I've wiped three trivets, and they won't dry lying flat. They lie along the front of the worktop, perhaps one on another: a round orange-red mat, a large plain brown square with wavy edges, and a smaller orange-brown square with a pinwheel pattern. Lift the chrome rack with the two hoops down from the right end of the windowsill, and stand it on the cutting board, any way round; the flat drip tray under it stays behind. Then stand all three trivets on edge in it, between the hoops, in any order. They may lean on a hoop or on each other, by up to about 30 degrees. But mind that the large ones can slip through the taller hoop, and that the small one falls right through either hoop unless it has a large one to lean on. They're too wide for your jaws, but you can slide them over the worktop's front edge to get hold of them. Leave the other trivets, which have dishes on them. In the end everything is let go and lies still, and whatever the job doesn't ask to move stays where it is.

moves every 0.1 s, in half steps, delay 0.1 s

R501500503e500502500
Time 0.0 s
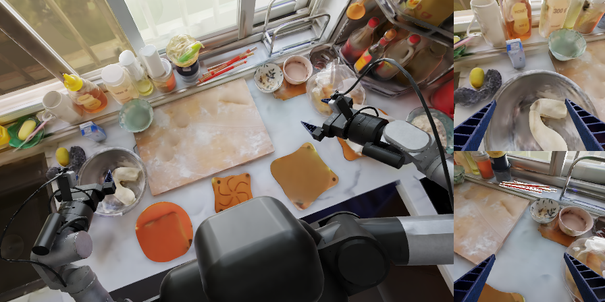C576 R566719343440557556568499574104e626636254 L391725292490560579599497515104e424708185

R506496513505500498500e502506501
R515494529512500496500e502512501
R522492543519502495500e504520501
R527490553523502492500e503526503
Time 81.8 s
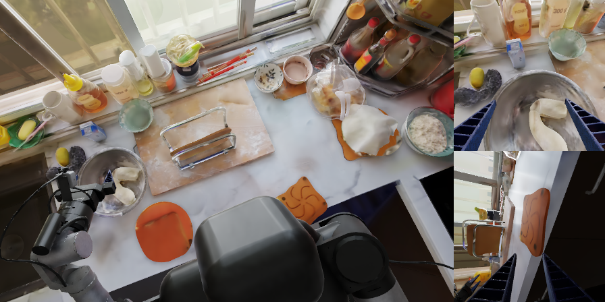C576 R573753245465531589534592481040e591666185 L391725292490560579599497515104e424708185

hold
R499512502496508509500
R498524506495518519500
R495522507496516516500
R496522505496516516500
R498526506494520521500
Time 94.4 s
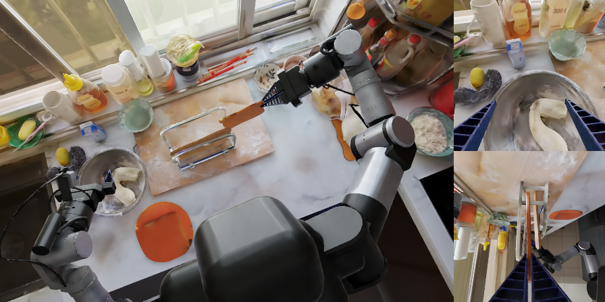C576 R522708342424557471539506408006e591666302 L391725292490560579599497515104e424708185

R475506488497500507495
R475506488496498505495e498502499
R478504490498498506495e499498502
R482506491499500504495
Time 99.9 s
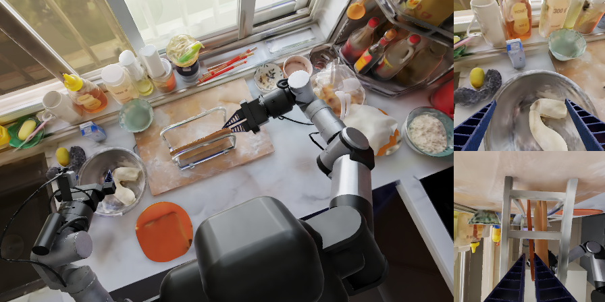C576 R494733330414538466540507409013e575686300 L391725292490560579599497515104e424708185

hold
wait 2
R511496504
R521492508
R525490512
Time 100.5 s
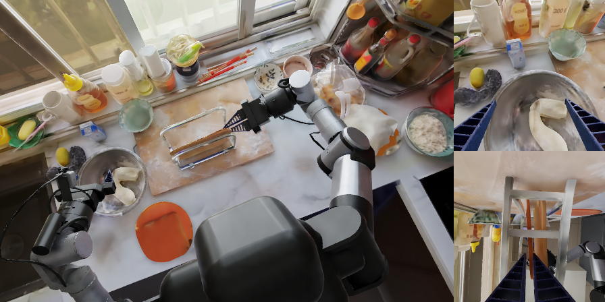C576 R495733330414538466540508409012e575685300 L391725292490560579599497515104e424708185

R516490508
R516490508
R521488508
R526486510
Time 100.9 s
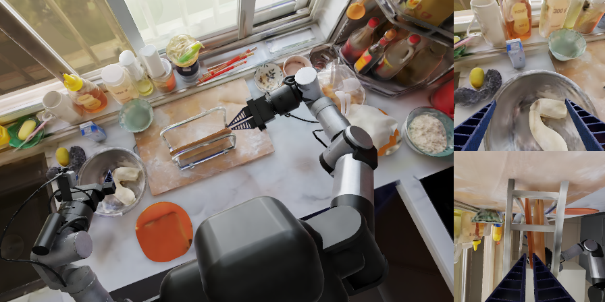C576 R499731332414538466540507409012e577684300 L391725292490560579599497515104e424708185

R526486510
R524488509
R518490509
R518486503500500500540
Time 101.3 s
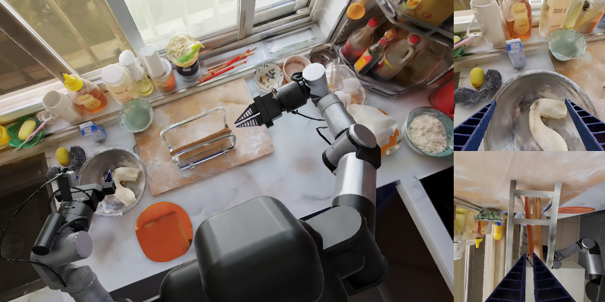C576 R505729334414538466540507409012e579682301 L391725292490560579599497515104e424708185

R520482499500500500540
R521482495500500500540
R520482493498500499530
R522482493498500499517
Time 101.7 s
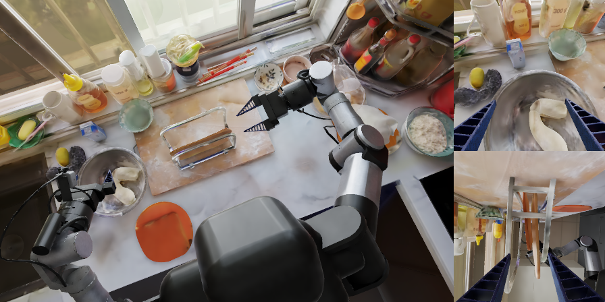C576 R509725333414539466540507408063e583680300 L391725292490560579599497515104e424708185

R521482495500500500506
R517486496
R515484493
R518482492
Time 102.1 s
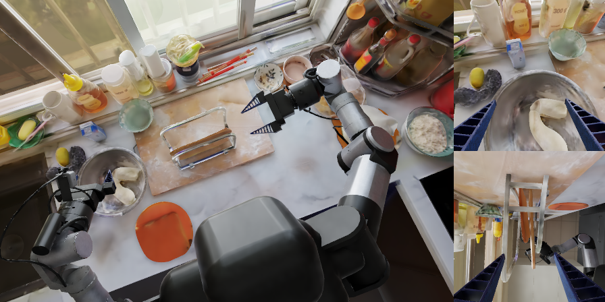C576 R513722332414539466540507408075e588679299 L391725292490560579599497515104e424708185

R522482493
R520482493
R520482493
R520482493
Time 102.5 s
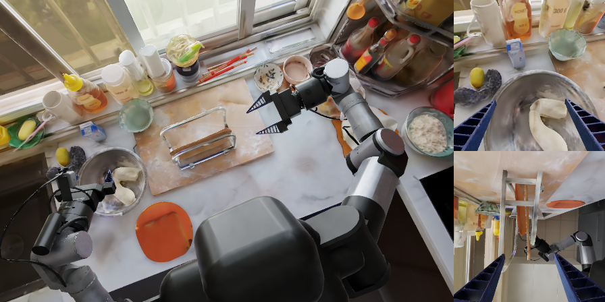C576 R517718331414539466539507408075e593677297 L391725292490560579599497515104e424708185

R518484492
R518484492
R518482492
R520480493
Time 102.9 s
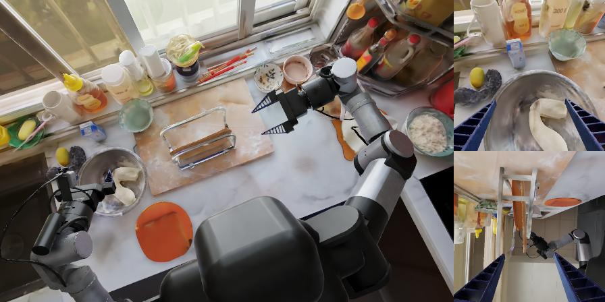C576 R522714330414539466539507408075e597675295 L391725292490560579599497515104e424708185

R521482491
R521482491
R521482491
R517484494
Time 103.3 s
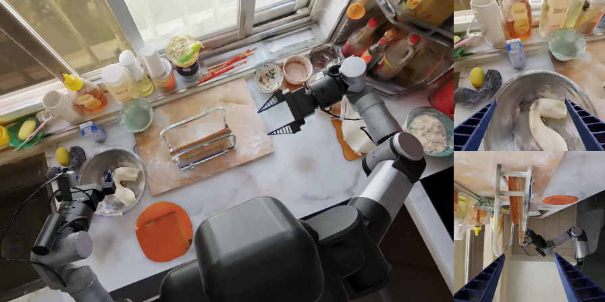C576 R526710328414539466539507408075e601672293 L391725292490560579599497515104e424708185

R510492497
Re504490501
Re503490503
hold
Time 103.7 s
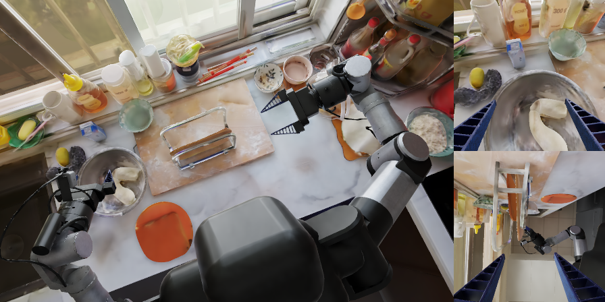C576 R527709328414538466540507408075e602671293 L391725292490560579599497515104e424708185

hold
hold
hold
hold
L514492475507512505471
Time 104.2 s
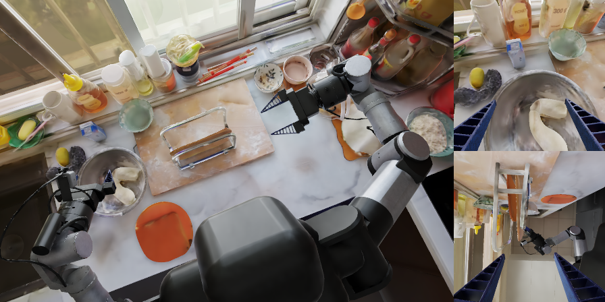C576 R527709328414539466540507408075e602670293 L391725292490560579599497515104e425708184

L530484449511524511471
L518492453507516509484
L522488459502516505500
L536482452500524504500
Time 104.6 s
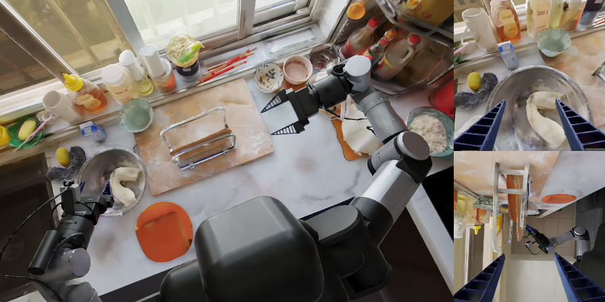C576 R527709328414539466540507408075e602670293 L396722284498555583600502501076e428706175

L530484456500520506500
L535486460492520505500
L549482457484526502500
L533486470489518502500
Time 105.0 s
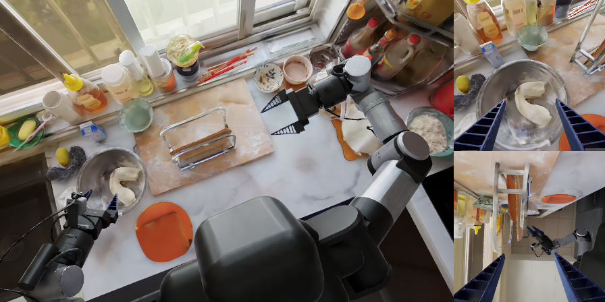C576 R527709328414539466540507408075e602670293 L405719275511558581599504484076e426701168

L533490476482516502500
L549490472475522499500
L554490478472522500500
L552498481468518500500
